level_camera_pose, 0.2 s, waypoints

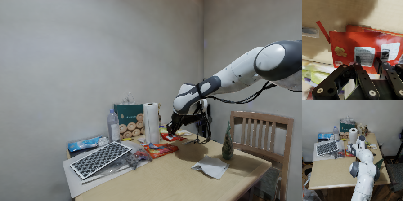R 113 360 889, -28 92 27, -75 -3 -66, 31. Camera 474, -1 15 99, 100 5 0
R528590472472592527425497434031

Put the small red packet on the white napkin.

R528590473472592527424497435000
